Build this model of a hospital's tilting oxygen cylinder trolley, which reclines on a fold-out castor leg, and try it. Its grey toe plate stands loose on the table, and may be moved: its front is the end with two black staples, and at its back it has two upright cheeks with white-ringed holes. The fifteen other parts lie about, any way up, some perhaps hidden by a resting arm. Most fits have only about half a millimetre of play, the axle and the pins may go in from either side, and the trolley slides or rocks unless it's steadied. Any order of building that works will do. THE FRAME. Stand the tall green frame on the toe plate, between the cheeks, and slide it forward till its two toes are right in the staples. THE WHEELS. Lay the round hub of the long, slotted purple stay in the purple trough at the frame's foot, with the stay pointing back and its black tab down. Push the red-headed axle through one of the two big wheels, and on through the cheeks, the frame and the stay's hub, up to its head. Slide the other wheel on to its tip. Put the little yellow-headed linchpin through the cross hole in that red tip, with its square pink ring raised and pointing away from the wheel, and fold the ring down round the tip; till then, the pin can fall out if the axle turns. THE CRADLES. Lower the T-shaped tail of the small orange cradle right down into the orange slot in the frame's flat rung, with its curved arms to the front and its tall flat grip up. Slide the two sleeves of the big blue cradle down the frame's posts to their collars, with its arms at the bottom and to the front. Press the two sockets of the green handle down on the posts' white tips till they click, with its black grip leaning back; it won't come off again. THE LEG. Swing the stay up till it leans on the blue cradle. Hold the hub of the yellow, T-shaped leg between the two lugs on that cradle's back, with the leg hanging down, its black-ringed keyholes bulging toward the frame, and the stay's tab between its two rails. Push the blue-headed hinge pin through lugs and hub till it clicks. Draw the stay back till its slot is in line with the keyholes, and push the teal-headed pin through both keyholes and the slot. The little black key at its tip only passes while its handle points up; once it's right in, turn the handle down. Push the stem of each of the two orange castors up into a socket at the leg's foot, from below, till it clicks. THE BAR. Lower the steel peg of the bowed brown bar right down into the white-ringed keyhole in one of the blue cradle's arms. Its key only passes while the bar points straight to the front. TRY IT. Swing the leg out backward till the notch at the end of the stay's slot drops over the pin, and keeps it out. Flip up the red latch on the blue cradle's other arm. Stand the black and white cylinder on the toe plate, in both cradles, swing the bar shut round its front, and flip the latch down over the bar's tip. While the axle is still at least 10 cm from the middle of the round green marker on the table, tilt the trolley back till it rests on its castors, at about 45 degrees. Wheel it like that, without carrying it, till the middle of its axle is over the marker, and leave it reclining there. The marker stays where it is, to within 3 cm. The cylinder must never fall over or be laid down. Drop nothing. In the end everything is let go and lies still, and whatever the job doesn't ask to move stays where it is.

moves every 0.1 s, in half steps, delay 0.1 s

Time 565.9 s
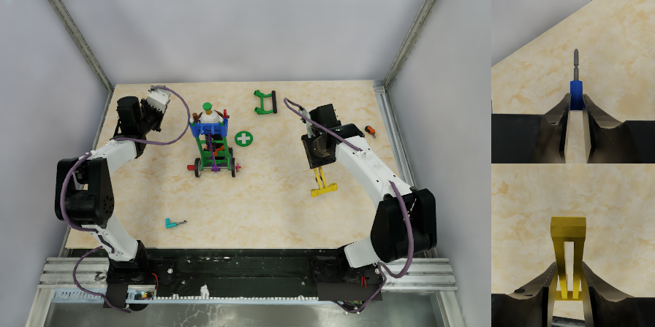C561 R543707370493589544597495526024 L418700421525534590585536462014

R416480506529516507490 L518490466513536516490
R430484507525512508490 L515494472512530514490
R434480509527516509490 L519492471514532514490
R433478513527518509490 L519490469514532514490
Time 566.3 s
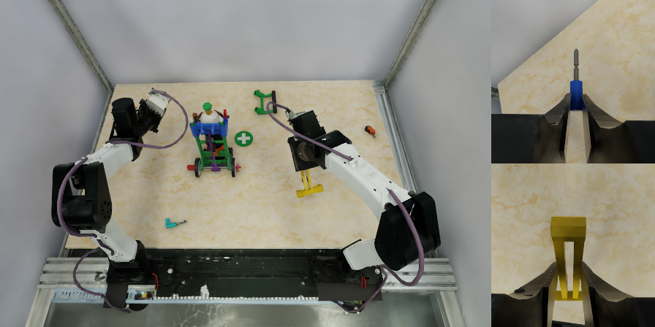C561 R533706368492586551597494525024 L419698419533531589579543456014

R417476510531518507490 L520490465515536517490
R429480510525514508490 L515492470512530512490
R433476513527516511490 L517490468514530513490
R433474515529520511490 L520494465516532515490
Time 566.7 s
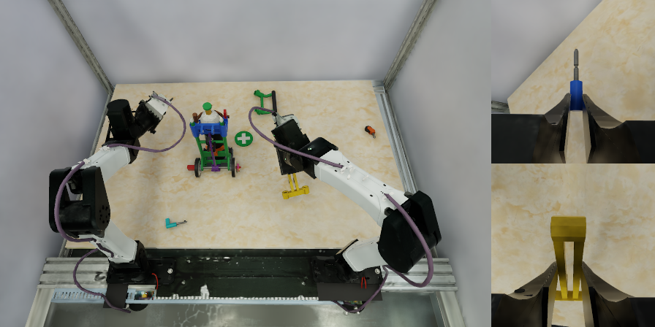C561 R522703365492581558597493522024 L420694417541527587571551451014

R415468514533520510490 L521494459517534517490
R425474514527514511490 L518498466514528513490
R424472520529516511490 L520494467516530513490
R423470524529520511490 L520494465516530515490
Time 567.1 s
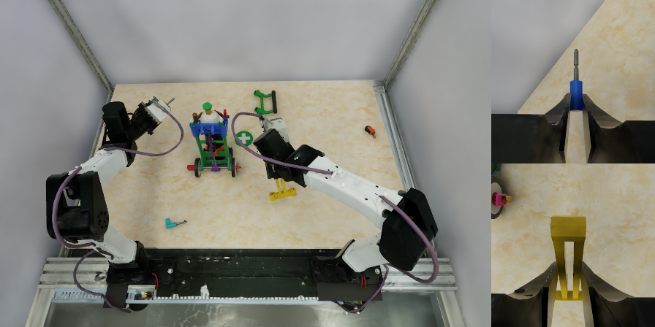C561 R513701363493576565598493520024 L421691414548523585562559448014

R408464519533518512490 L521494457517534517490
R389462512534516514490 L522490453521534518490
R395462511534518514490 L524490451521536518490
R401462512534520514490 L524494451522536516490
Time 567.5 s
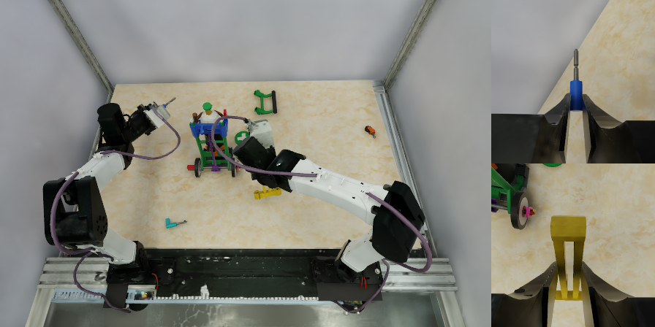C561 R499697362493568573598493516024 L423686410557518580551569449014

R401462512536520514490 L524496451522536516490
R401464508536520514490 L525498449524536516490
R402464506536520514490 L525498447524534516490
R399462508536520514490 L527494446525536518490
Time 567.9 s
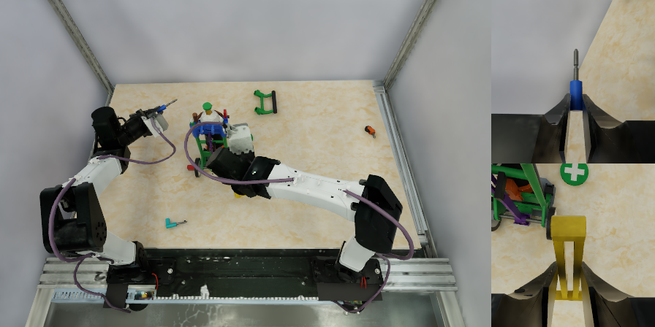C561 R486694360494560580599493513024 L425682406564514575541577451014

R401462510536520514490 L528492442527538519490
R419468511530518513490 L525496445524534516490
R430472517529516511490 L526500440526536516490
R437476524527516509490 L527502434530538517490
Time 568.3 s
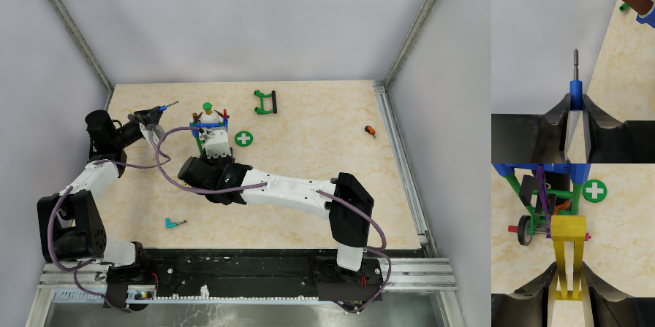C561 R471690360494549587600497508024 L427677400573509567527588460014

R446478534525514508490 L529498426534540518490
R453482537523514510490 L530496420537542518490
R471488528517510507490 L530494418539544519490
R480488521515508507490 L530496416539544519490
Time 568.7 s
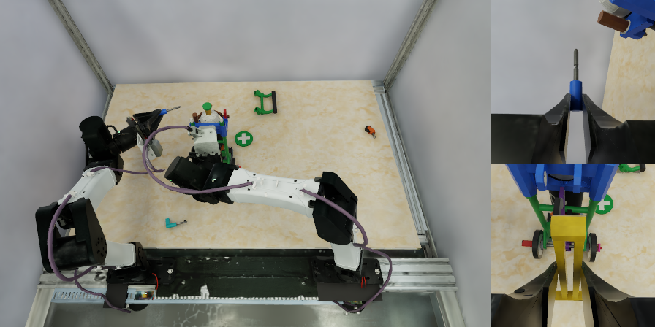C561 R465688364497543590600498505024 L430672392582503557514596475014

R485490516512508504490 L532508416540542517490
R487492514512508504490 L536522417538540516490
R489494514510508504490 L531530434526532513490
R492498513510506502490 L530538454517522509490
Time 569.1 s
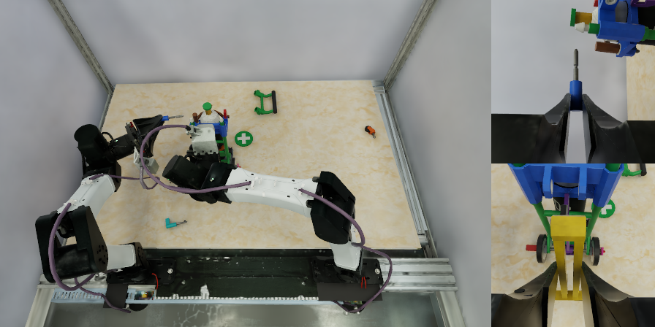C561 R464687364497541591600499504024 L433670384589500545504600492014

R492500511508506501490 L528542468509514506490
R493498507506504503490 L529552474504510503490
R495496503 L530554479500508502490
R498494500 L525550484498506502490
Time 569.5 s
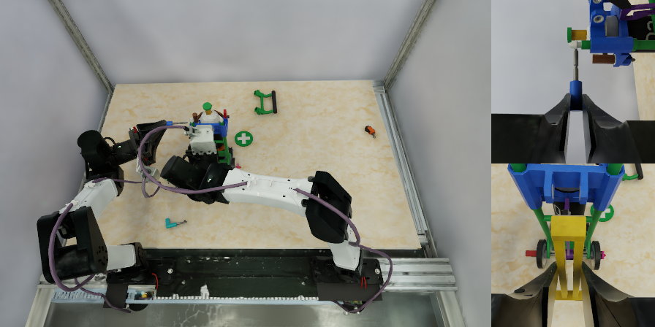C561 R463688366499538592600499501024 L436671380591499540500600502014

R498496500 L522550489494504499490
L520550491490502498490
L521552493488502498490
L521552493486502498490
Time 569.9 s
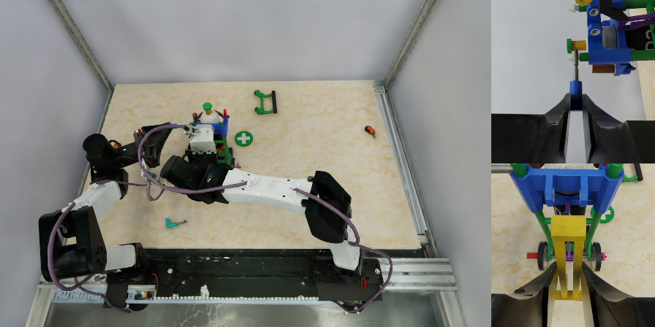C561 R463687366499538593600500501024 L440671379592498538499600507014

L515550494486502500490
L509552495484500499490
L505552497484500499490
L505552497482502499490
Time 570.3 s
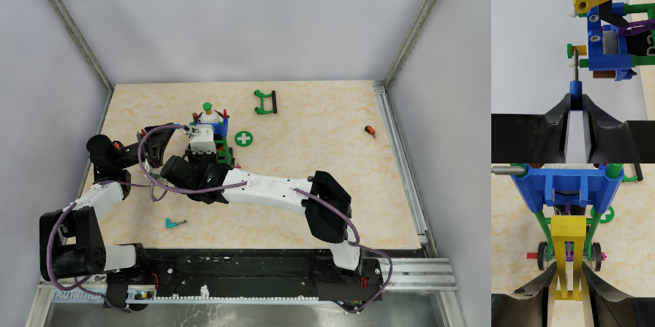C561 R463687366499538593600500501024 L441671379592498539499600508014

L505552495482502499490
L505552495482502499490
L505548495482502497490
L503534496486502498490
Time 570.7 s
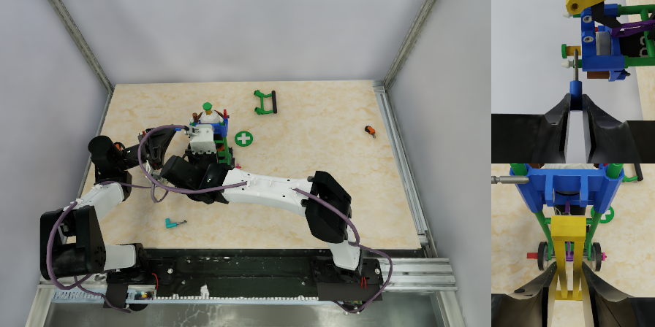C561 R463687366499538593600500501024 L442676378592499538499600503014

L500516498492502499490
hold
hold
L500494500
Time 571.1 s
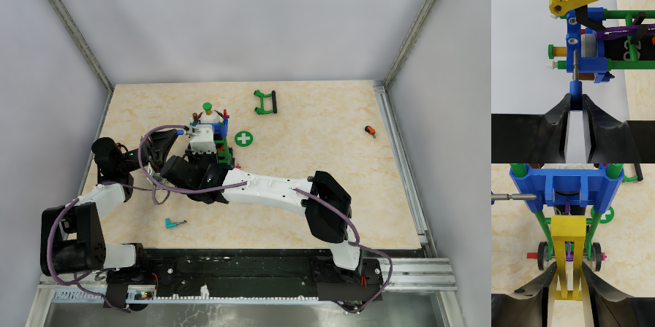C561 R463687366499538593600500501024 L442678378592500538500600499014

L500494500
L500494500
L500494500
L500494500
L500494500
L500494500
L500494498
R498500502 L500494498
R495502507504500501490 L502494498
R495500507 L502494498
R495500505 L500494500
R497504506 L500494500
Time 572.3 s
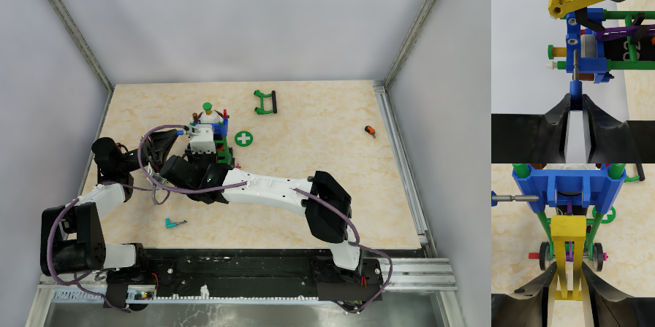C561 R462687366498537593600501501024 L442678378592500538500600500014

R499504504 L500496500
R499504504 L500496500
R499506504
R501506504
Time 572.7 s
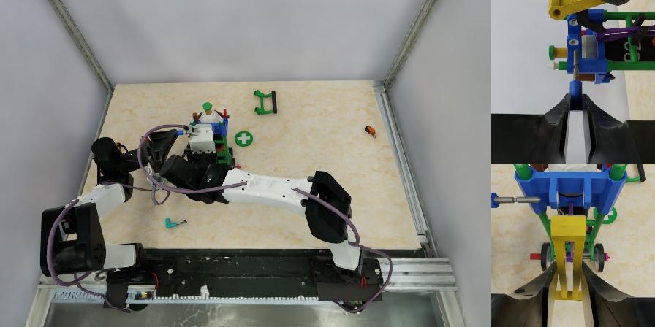C561 R462686366498537593600502502024 L442678378593500538500600500014

R501506504
R504508503
R506510501
R506510501
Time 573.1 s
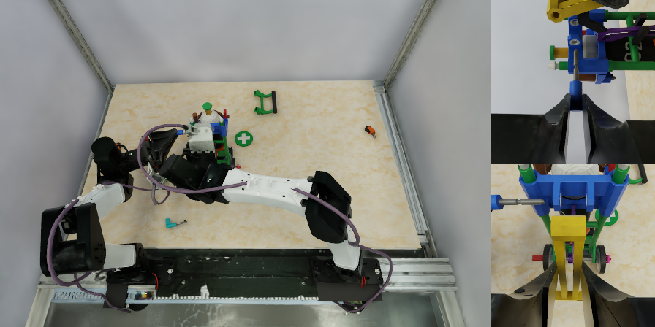C561 R461686367497536593600502502024 L442678378593500538500600500014

R506508501
R504502503
hold
hold
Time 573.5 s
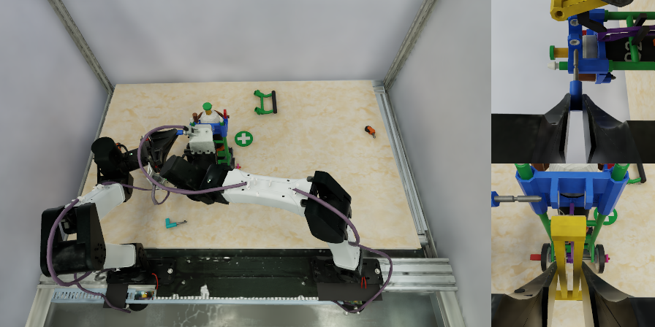C561 R462687367498536593600501502024 L442678378593500538500600500014

hold
hold
R499504504
R501504506498500500490
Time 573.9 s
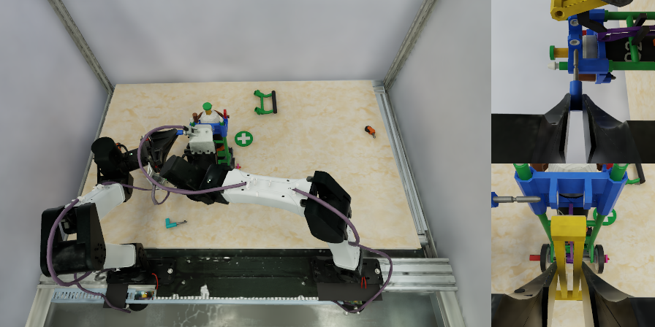C561 R462687367498536593600501501024 L442678378593500538500600500014

R500502510
R500498512
R498498514
R497496516
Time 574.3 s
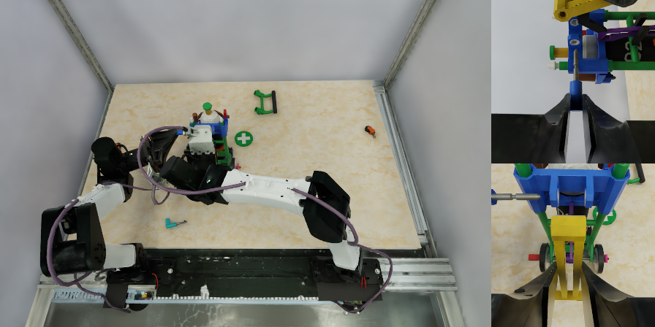C561 R462688367499536593600500501024 L442678378593500538500600500014

R496496513
R494494509
R491492505499496506490
R491494503499496506490
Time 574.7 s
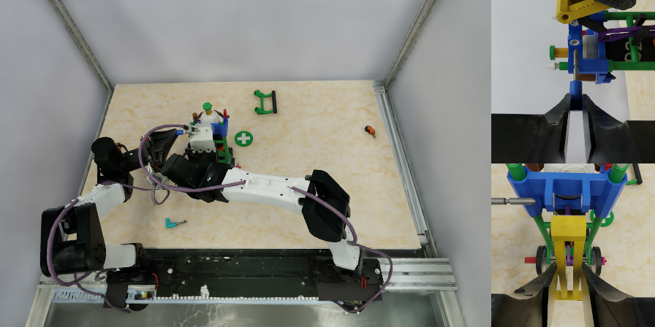C561 R463688368500536593600499501024 L442678378593500538500600500014

R491494503497496504490
R492496501
R494496501
R494496501
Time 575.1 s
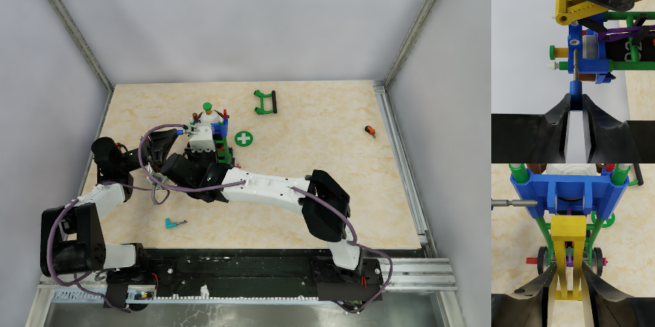C561 R462688368499536593600499501024 L442678378593500538500600500014

R494496501
R496494499
R496492499
R498494500
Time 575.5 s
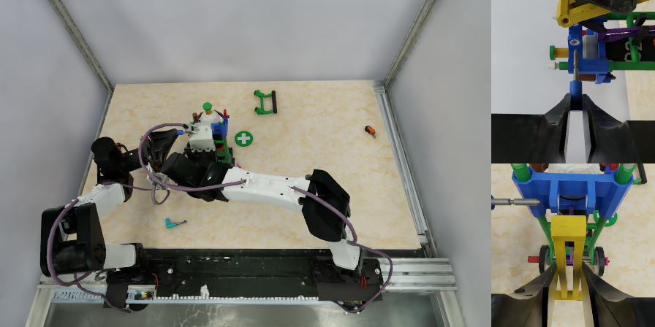C561 R462688369498537593600500502024 L442678378593500538500600500014

hold
hold
hold
hold
